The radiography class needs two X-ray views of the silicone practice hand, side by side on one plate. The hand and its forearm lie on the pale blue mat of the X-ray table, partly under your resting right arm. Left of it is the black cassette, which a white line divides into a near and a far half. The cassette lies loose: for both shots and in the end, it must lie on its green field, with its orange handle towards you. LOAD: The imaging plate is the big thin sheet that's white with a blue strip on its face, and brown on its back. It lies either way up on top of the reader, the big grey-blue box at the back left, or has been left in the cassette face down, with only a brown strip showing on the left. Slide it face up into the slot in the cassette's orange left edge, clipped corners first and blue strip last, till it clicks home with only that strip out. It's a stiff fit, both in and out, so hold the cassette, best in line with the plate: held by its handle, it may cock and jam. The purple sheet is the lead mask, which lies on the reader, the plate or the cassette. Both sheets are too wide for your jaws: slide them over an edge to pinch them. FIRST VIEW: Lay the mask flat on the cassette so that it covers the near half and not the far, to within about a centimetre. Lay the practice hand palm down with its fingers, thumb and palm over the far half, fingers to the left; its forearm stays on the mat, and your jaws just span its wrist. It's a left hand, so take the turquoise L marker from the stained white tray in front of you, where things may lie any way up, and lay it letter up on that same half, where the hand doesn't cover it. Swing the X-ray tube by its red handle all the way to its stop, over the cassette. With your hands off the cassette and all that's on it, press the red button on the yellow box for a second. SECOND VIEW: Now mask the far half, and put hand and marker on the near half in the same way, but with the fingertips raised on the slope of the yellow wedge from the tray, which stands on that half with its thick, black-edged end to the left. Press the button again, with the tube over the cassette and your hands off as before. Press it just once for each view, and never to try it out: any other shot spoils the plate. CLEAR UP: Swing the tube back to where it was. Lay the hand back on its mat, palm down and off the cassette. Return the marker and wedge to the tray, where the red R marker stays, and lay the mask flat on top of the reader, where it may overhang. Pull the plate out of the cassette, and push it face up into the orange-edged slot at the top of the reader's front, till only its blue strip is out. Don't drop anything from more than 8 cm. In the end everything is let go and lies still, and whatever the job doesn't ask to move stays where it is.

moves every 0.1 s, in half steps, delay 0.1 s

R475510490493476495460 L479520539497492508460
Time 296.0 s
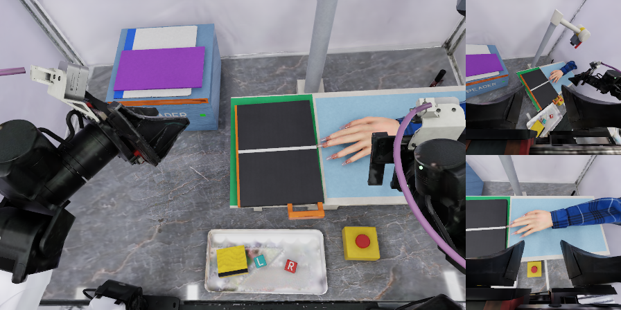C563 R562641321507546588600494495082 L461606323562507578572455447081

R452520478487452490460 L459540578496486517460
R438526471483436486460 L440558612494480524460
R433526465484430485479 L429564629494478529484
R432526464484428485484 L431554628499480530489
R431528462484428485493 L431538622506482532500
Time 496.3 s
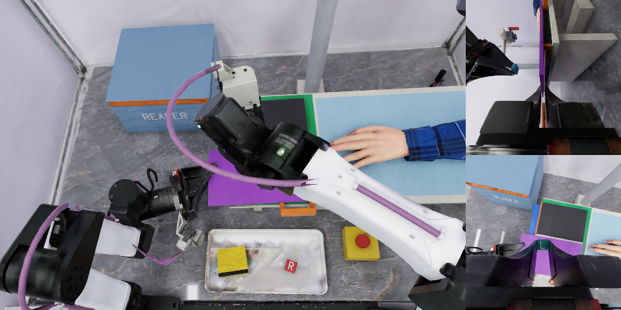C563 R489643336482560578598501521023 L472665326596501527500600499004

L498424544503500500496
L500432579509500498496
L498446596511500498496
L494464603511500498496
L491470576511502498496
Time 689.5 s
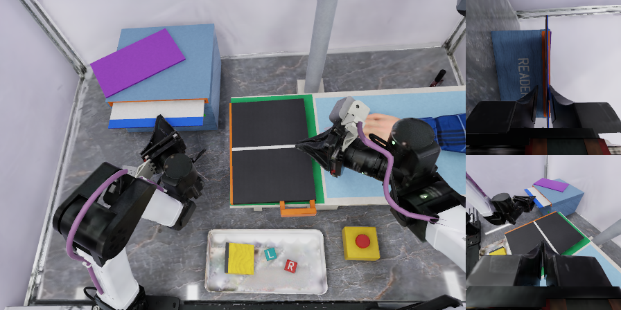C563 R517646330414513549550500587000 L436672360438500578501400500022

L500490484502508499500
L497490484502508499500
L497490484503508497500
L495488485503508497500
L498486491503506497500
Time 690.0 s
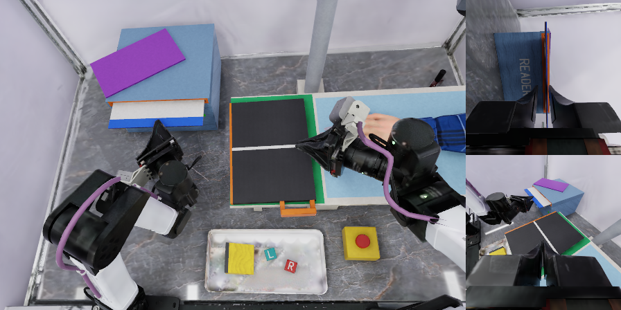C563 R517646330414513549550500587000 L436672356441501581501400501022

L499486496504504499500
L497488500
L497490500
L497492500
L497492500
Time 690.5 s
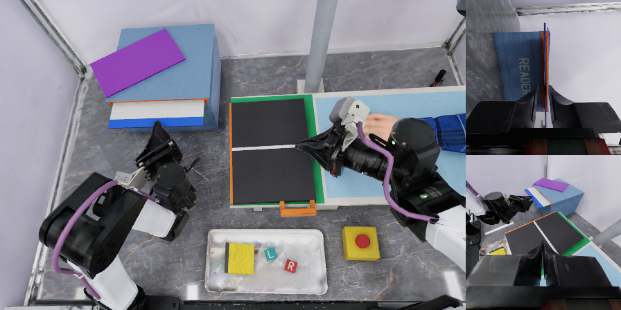C563 R517646330414513549550500587000 L436671356442500581500400501022

L497492500
L496492501
L496492501
L496494501
L498496501
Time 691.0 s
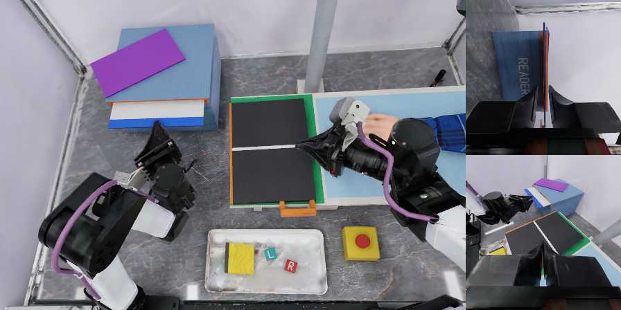C563 R517646330414513549550500587000 L435671356442500582500400499022

L500498500
hold
hold
L500500500500500500478
L500500500500500500478
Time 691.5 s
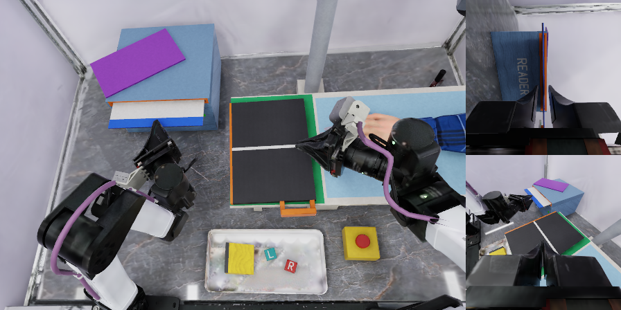C563 R517646330414513549550500587000 L435670356442499582500400499014

L500500500500500500487
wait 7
L501502520497500500497
L504506539
L504504539
L505504549
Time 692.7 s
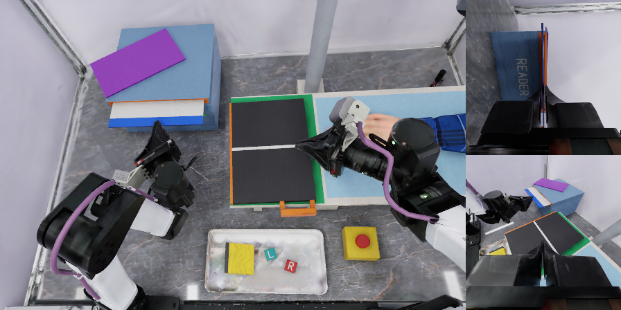C563 R517646330414513549550500587000 L435670358442500582500400500004

L505504546
L507504544
L505504543
L506504537
L504504536
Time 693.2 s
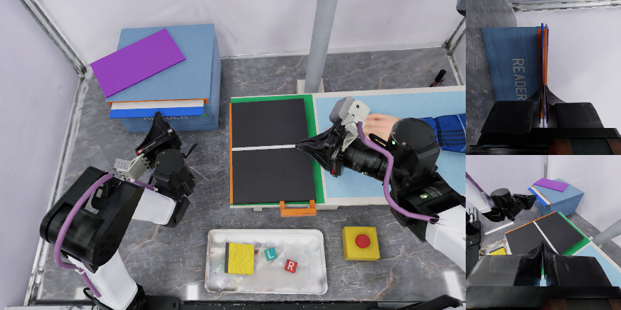C563 R517646330414513549550500587000 L435670364442500581500400500004

L506506529
L505506527
L506504529502500499497
L505504527
L504502523
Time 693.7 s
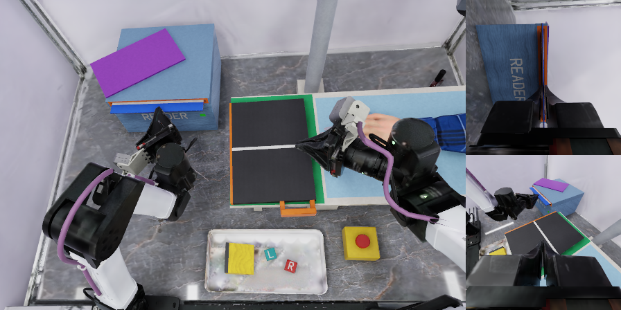C563 R517646330414513549550500587000 L435670367442500581500400500004

L504502517
L505502512
L505502509
L505502509
L505504509
L505504509
L505504509
L505502509
L504502507
L502502506
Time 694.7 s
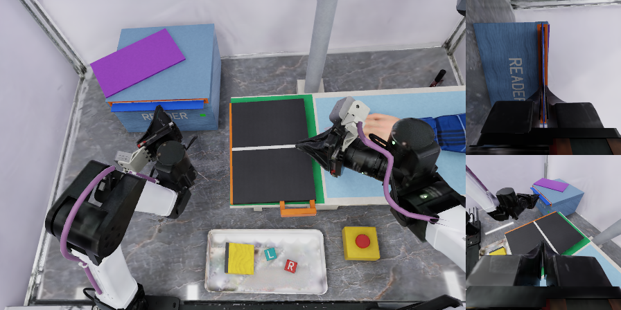C563 R517646330414513549550500587000 L435670368442500581500400500004

L502500506
L501502502500500500529
L500502497500500500529
L499500496500500500525
L498500494
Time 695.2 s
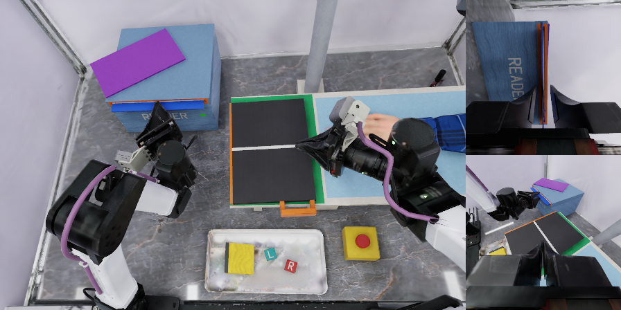C563 R517646330414513549550500587000 L435670368442500581500400500031

L498500473502498499500
L495498454
L495500451
L496496446
L502486451
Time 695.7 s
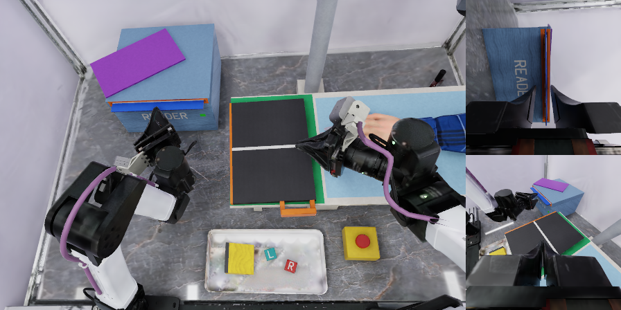C563 R517646330414513549550500587000 L434672364442501581500400501031

L503488448
L501492452
L498494457
L496494461502498499500
L497492463
